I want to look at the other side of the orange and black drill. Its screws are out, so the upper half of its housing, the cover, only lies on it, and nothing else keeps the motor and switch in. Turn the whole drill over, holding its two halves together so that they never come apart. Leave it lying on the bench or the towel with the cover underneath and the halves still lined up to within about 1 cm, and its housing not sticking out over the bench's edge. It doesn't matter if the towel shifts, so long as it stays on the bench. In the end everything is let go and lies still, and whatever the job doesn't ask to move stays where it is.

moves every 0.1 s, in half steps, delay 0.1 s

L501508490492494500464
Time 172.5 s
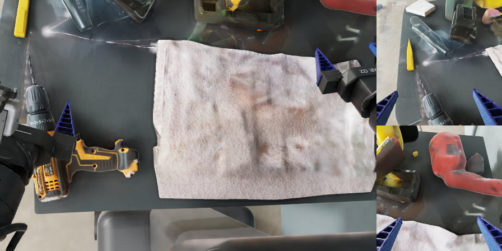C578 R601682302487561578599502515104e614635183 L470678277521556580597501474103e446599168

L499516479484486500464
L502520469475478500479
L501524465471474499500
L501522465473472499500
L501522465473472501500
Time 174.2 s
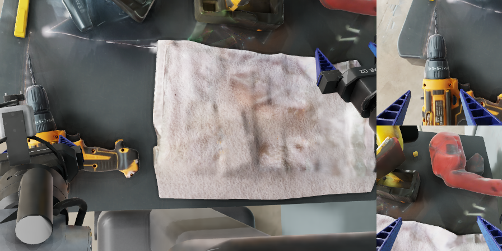C578 R601682302487561578599502515104e614635183 L470692259490588547598501519069e470621166

L495536526485500496500
L496544530484500498500
L495550528486500498500
L497550526490500497500
L496538515
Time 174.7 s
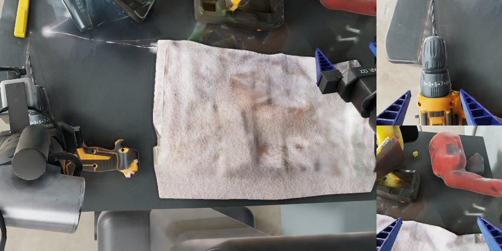C578 R601682302487561578599502515104e614635183 L469702265492593537598501519069e466629177

L499524510
L501512504500500500466
L499504502500500500466
L500502500500500500480
L500502500500500500487
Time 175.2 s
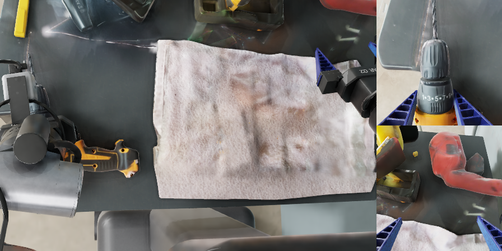C578 R601682302487561578599502515104e614635183 L469706267492593535598501519049e466631181

L500502500500500500487
L500502500500500500487
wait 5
L500496500
L500492500499500498490
L500480500499500496490
L498470506503500495490
L498468508505500495490
L498472506
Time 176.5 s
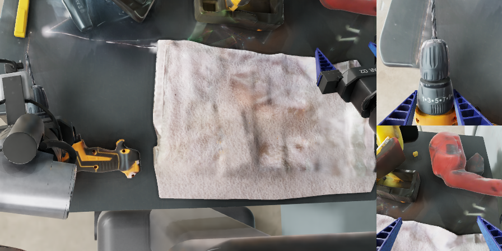C578 R601682302487561578599502515104e614635183 L469703267495594535598498519049e464630180

L498480506
L500490506
L501494504
L501496504
L499496504
L499496504
L501496504
L501496502
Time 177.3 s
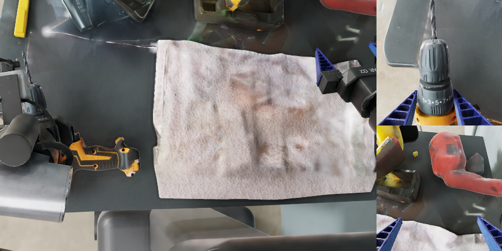C578 R601682302487561578599502515104e614635183 L469700267496593535598497519049e463630180

hold
hold
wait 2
L505500505501506498490
L510500511501512498490
L518500519501522498490
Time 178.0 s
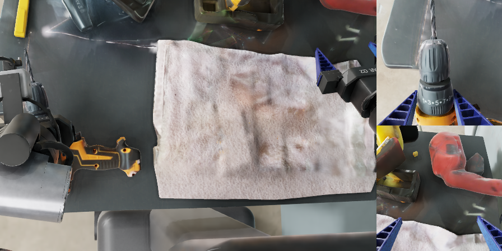C578 R601682302487561578599502515104e614635183 L470699268498593536599496515049e461629182

L527502524499530498490
L538502529499536498490
L545502533501542496490
L548500529501544496490
L547500525500544500490
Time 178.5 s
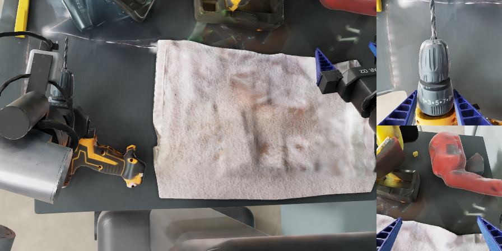C578 R601682302487561578599502515104e614635183 L480699275513593534598494480049e454630191

L554502523500544500490
L557502519499544498490
L557502517499544498490
L557502517500544500490
L564500515500544500490
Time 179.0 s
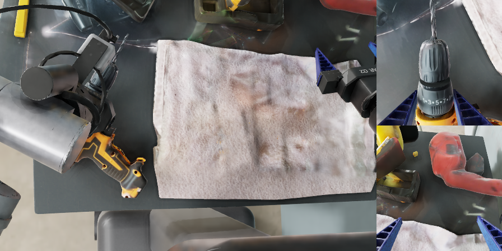C578 R601682302487561578599502515104e614635183 L495700280526593526582493443049e450631206

L567500514498544499490
L570500508498542499490
L573502505501542498490
L583502499499540498490
L585502500498538499490
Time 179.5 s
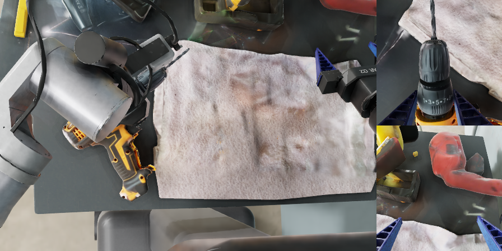C578 R601682302487561578599502515104e614635183 L511700281533593515557493418049e452633220

L586498502498534499490
L582500501498530499490
L579500498500526500490
L572500494500522500490
L559500495500516500490
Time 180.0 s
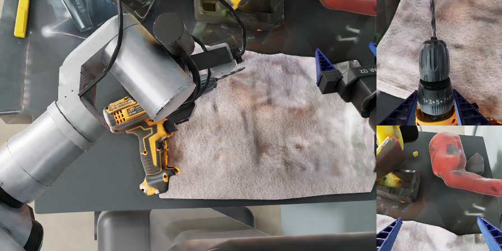C578 R601682302487561578599502515104e614635183 L532699281536593504532492406049e463636233

L549502496500512500490
L534506497500508500490
L526510496502506501490
L515518498504504501490
L511522499506502502490
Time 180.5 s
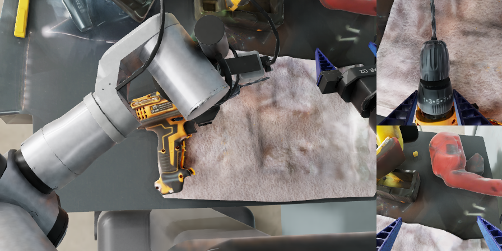C578 R601682302487561578599502515104e614635183 L542701280536593503524493403049e469638238

L503520497506500502490
L499516496504500501490
L495514495
L493512494
L491512494
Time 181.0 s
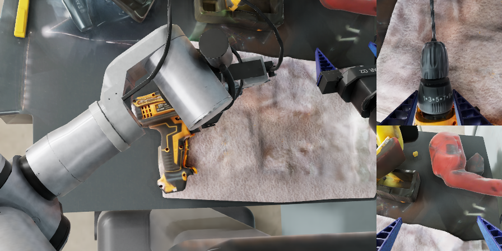C578 R601682302487561578599502515104e614635183 L544702281537593507524497403048e470639236

L491512494
L491512494
L491512494
L491512494
L491512494
L491504494
L491496494
Re522496502 L493498494499500504520
Re522496502 L499502498499500502520
L498504499499502502514
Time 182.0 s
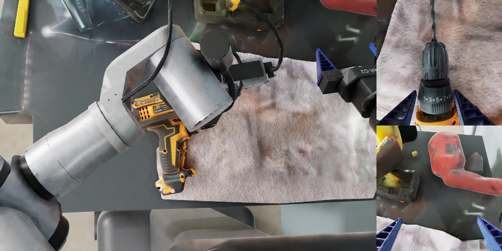C578 R601682302487561578599502515104e616635183 L543702280536593507524498403060e470638236

L499504498
L497504495
L497504495
L499504498
R487502494495504511460 L499486498
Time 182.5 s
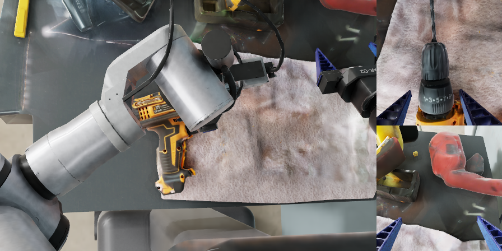C578 R601682302487561578599502515104e617635183 L543702280535593506524498403067e470638237

R474504487490508522460 L501464498
R460506479482512537474e520500510 L495442503
R449508474475518547493e527502515 L487434501
R443508473471518546500 L478444498520494493492
R441506472469518546500 L473456493536490489492
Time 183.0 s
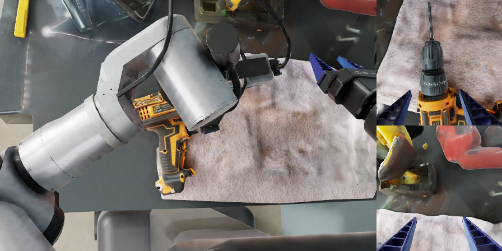C578 R591685297475567570594533501064e619635185 L540691280536593509524500403066e466636235

R445506473467520545500e507508520 L460468471552496485500
R447508474465522545500e515506521 L454470469567504483500
R444510471465522540500 L449484451564520484500
R444510471463522538500 L450490454562534485500
R446510471461522537500e502510523 L443500458560550485500e415376432
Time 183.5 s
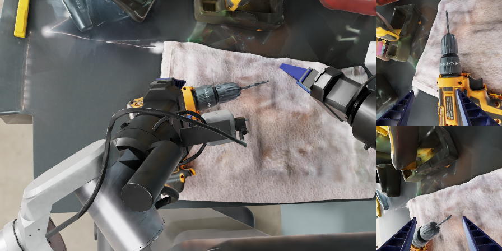C578 R575687289458573553570564468064e617638190 L530683276550570551524546414060e444625204

R447510474457524536500e514506526 L439508457557560488500e428392481
R468508481476512519500 L450508464541548492500e452426502
R465506483475512518500 L443514456531564494500e448430563
R451510473460520527500e503506521 L440522459524576496500
R445508473455524529500e505508526 L439518482513574497500
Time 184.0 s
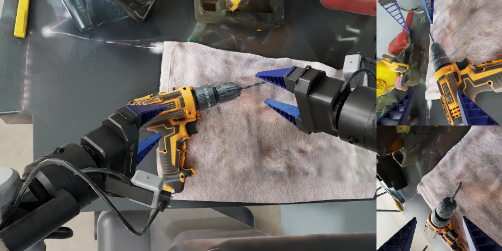C578 R561689282445575536540562432064e615640195 L517683266584542535489576436060e430605207

R444512469454522527500 L446520477500570500500
R457508476466516518500 L457514489498552501500
R474506487479510511500e516500517 L469512494493536502500
R489504493488504505500e527498513 L487506494496518501500
R499504496 L495502505
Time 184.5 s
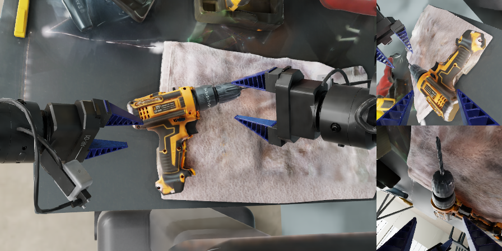C578 R552690277437574524521546414064e615642199 L508686261591542497464574443060e429602227

hold
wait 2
R496512501 L501502498502500499500
R492522506 L502502499507498498500
R491534512501498498500e527500524 L502502499511498497500
R492542516e535498532 L503500497514498495500
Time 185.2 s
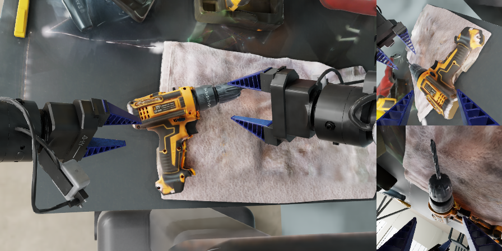C578 R551694278437574523522545413064e616642201 L508687261591541498464576446060e429603226

R494546515 L505500497514496495500
R493544517 L503502497513496497500
R494532515500498500494 L505500497513498497500
R495520511500498500494e521498524 L506500500515498498500
R498508506500500500468e526494517 L506502500516496496500
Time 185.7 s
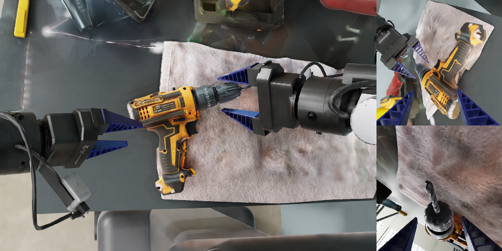C578 R549704282437575523523545414059e619642207 L509687261592538506468584457060e430605221

R502504501501500498471 L507502498514496495500
R500500500500500500460 L505504497513496497500
R499500502500500500464 L504504499515496498500
R501502502495502503464e517496515 L506506500515496500500
R502504501491502504464e519496522 L508506502515496500500
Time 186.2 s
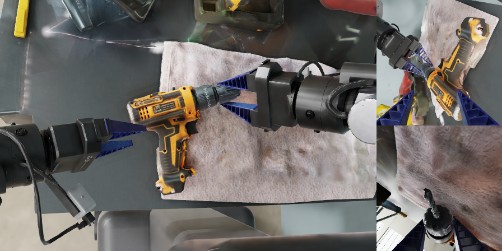C578 R549704282437575522522544413037e623642210 L511689260593535514471590468060e431609216

R504508501486502505490 L512506501515496498500
R506510502484504506490 L514508502515496498500
R506512502482504506490 L522512504513496499500
R506514500482502504490 L531514508510496501500
R506512500489502501490 L529510508506498500500
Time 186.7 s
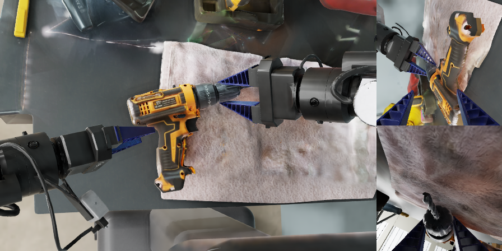C578 R549706282433573513519533407037e625641216 L516691261593532521473594478060e434613212

R507512498492502500490 L523502506
R507510498e508496508 L512500503e506510491
R507508498e509496506 L506498502e504506491
R507508498
R507508498
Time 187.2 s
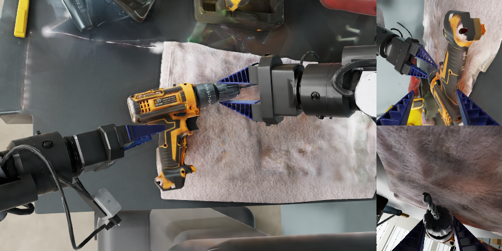C578 R549706283433573511517530406037e625641218 L519692262593531521473594479060e436617211

R505508497
R505508497
R507508498
R507508498
R505508497 L503504505501502498500
R505508497 L506510510501504496500
R507508498 L508514517502502494500
R507508498 L512514518502498494500
R507508498 L513510512
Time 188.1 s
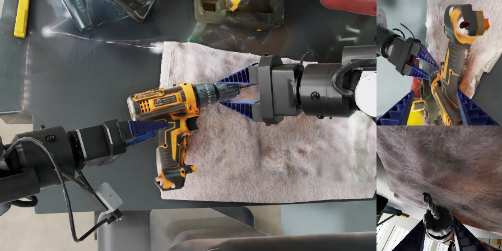C578 R549706283433573511517530406037e625641218 L521693264594527520476595480060e438620213

R505508497 L513504507
R505508497 L509502504
R507508498 L510498503e508510494
R507508498 L506500502e508508494
R505508497 L503496503
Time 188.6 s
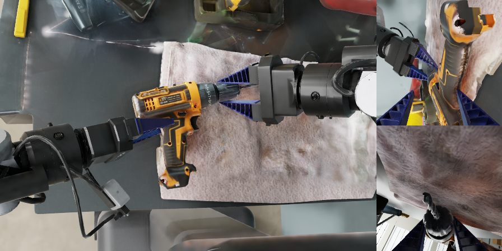C578 R550706283433573511518530406037e625641218 L523694265594527521476595480060e440622213

R505508497 L503496503
R505508497 L503496503
R505508497 L503496503
R505508497 L503496503
R505508497 L503496503
R505508497 L503496503
R505508497 L493502502501500496500
R505506497 L485506500
R505506497 L487516501499500498500
R505508497 L490526497
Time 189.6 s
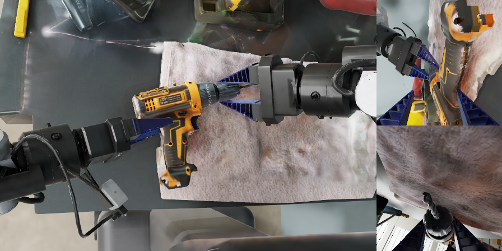C578 R550706283433573511517530406037e625641218 L522695265595524520480596481060e442624213

R505508497 L504524501500498500500
R505506497 L514518502501498498500
R505506497 L528512505
R505508497 L537508510
R505508497 L541504511
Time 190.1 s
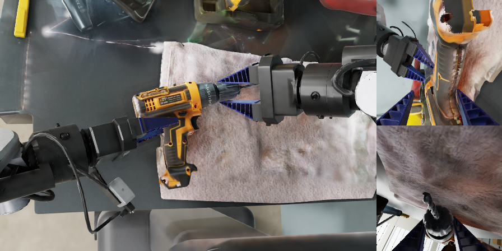C578 R550706283433573511517530406037e625641218 L528698266595523522481596481060e446629214

R505506497 L541502509e518516501
R505506495 L531498506e515514498
R503506495 L519496505
R503506495 L508496502501500498482
R502506494 L502496499501500496481
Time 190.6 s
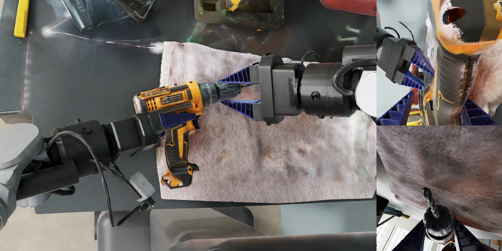C578 R550706283433573512517530406037e625641218 L534699268595524522480596480054e449631214

R502506494 L501494498501500496466
R502504494 L498494499501500496475
R499502496 L499492502501500496466
L499496504500500500472
L498496506500500500472
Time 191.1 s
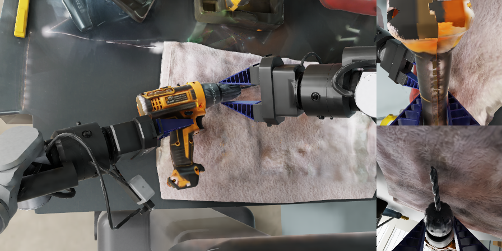C578 R551707283434574511517530406037e625641218 L534699266595522521482596480028e450631213

L497498505500500500472
L497498505
L498498506
L499498504
L499498504
L499498504
L499498504
L499498504
L499498504
L499498504
R499500498500498500532 L499498504
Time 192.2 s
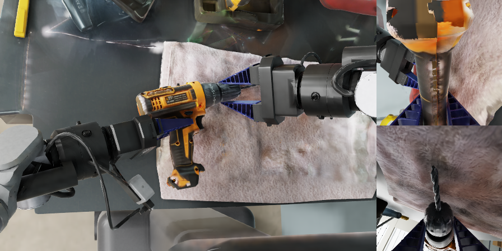C578 R551707283434574511517530406037e625641218 L534699266595522521482596480028e449631214

R499500498500498500532 L499498504
R499498502502500501527
R504498507502502501508
R505500505
R503502503
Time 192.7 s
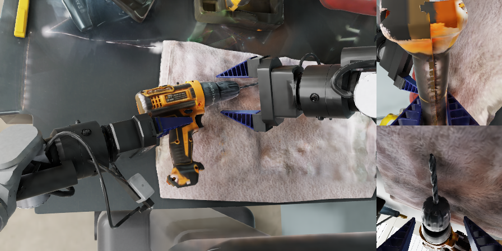C578 R550707282433574510519530406067e625641218 L534699267595522521482596480027e449631214

hold
R506484502505504497500
R508470500510510494500
R509446513514514493500
R512430526519516492500
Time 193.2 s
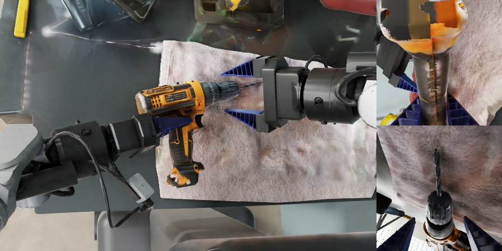C578 R552703283436575517514533407067e626641214 L534699267595522521482596480027e449631214

R515426543519514492500 L500496500
R514434549516514494500 L500494500
R515440560516512494500 L500488500502500499490
R511442561514510495500 L501480498
R509456552509508496500 L501470498496498499490
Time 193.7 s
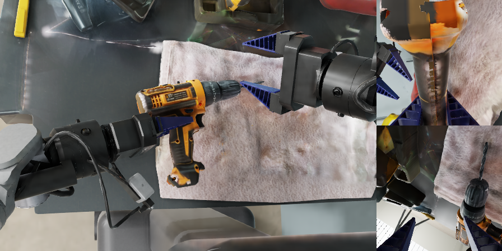C578 R556687295445576536505546411067e627640212 L534697267595522521482597481027e448630213

R506468539507506498500 L500464500490496497490
R503484521 L502460499473494493490
R498494506 L503462497457490489490
L503464497448488486490
L505466497440486484490
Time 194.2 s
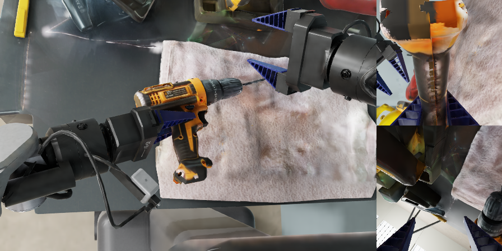C578 R557681302448575541503550413067e626641216 L534688267595522523490589456027e441624213

Re509496504 L506472500432484484490
Re511496505 L508476500425484480490
L510482501421484479490
L512488503416482480490
L513492506412482479490
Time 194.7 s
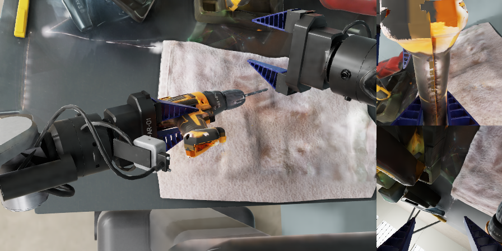C578 R557682301448575541503549413067e627640217 L535681269595521524518529406027e436617221

L514494504411482476490
L513500506412482479490
L511506507412482479490
L512510509414482479490
L514514508416484480490
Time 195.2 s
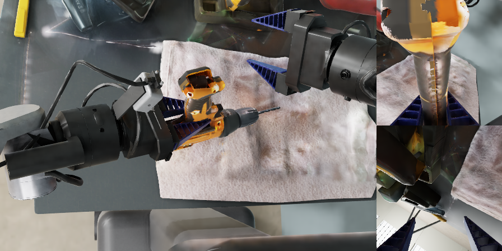C578 R557681301448575541503549413067e627640217 L538681271595521524532451419027e437615230

L515518506423484480490
L513524507428484481490e523520521
L511530505436488483490
L510532509444488485490
L510536509455490490490
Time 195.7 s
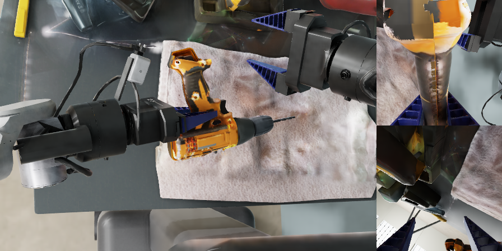C578 R557681301448575541503549413067e627640217 L542687273595520524526407476027e443619238

L509536504465494491490
L507532504483498495490
L505530505
L501524504
L500522500
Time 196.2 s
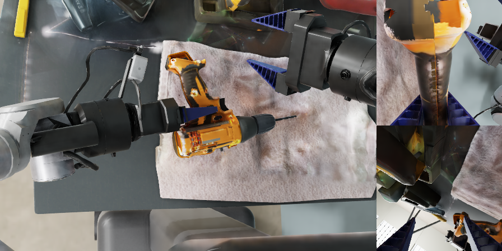C578 R557681301448575541503549413067e627640217 L544696274595521524522403497027e450624241

L499514498
L499506498
hold
hold
L501500496
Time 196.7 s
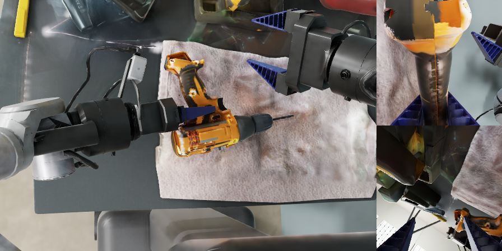C578 R557681301448575541503549413067e627640217 L544697275595521524522403496027e451626241

L501500496
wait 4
L500502500
L500504500
L500508500499500504505
L502512501498498508500
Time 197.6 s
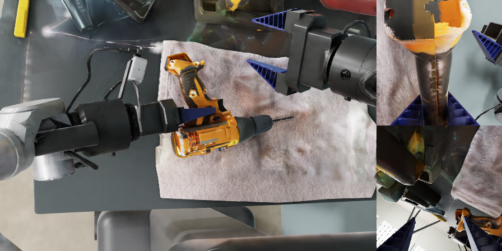C578 R557681301448575541503549413068e627640217 L544698274595522524523403497027e451626241

L502512501499498510514
L500516500498500514505
L500512500496500514509
L504506501499498512505
L504506499499498510512
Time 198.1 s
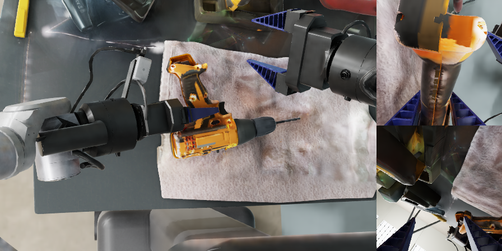C578 R557681301448575541503549413068e627640217 L545700274592531524532405499042e449624241

L504504499498500508508
L500506500498500506500
L498506501
L488506499498500508500
L478506496497498510500
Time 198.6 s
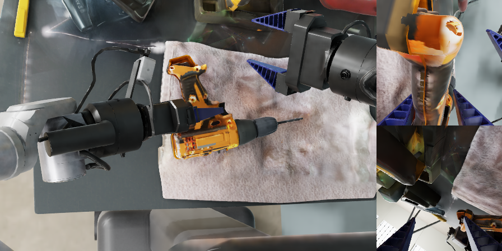C578 R557681301448575541503549413068e627640217 L545700274591535524536407500050e447622241

L466506495499498512500
L459508491499500512500
L453506490497500512500
L449506489496498514500
L439502488499498512500
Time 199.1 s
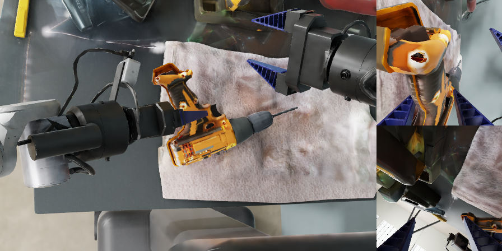C578 R557681301448575541503549413068e627640217 L536700272587543524544410502051e441615240

L432498484500500508500
L428484481498500508509
L425472480498500508509
L430450482500500508516
L438436486499500510511
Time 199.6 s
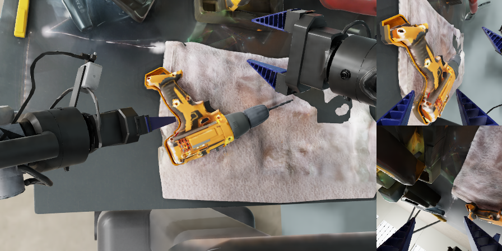C578 R557681301448575541503549413068e627640217 L518691268585547524548412503064e432602236

L457438489498500508506
L469448492498500508500
L481476495
L490500499
L492510498
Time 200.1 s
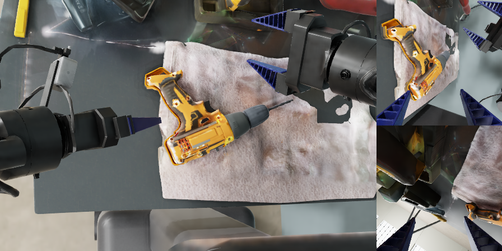C578 R557681301448575541503549413068e627640217 L513679267584549524550413504070e427588234

L492510498
L492510500
L494506500
L496504501
L496504501
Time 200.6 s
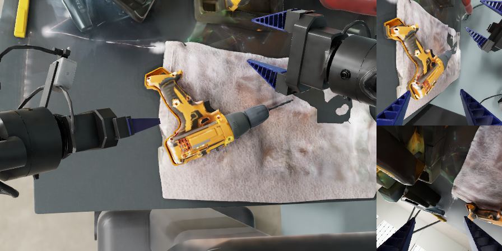C578 R557681301448575541503549413068e627640217 L512680267583551524551414504070e427588234

hold
hold
hold
hold
hold
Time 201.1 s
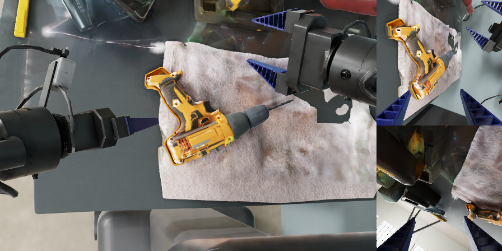C578 R557681301448575541503549413068e627640217 L512680267583551524552414504070e427588234

hold
hold
hold
hold
hold
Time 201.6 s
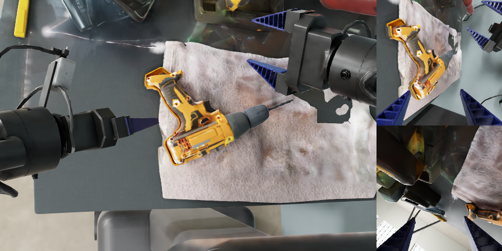C578 R557681301448575541503549413068e627640217 L512681267583551524552414504070e427588234

hold
hold
hold
hold
hold
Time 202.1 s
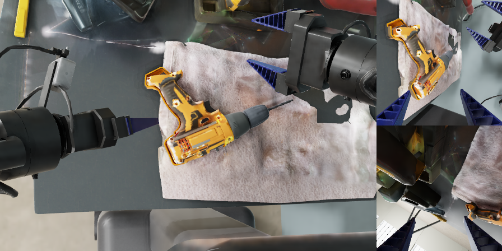C578 R557681301448575541503549413068e627640217 L512681267583551524552414504070e427588234

done
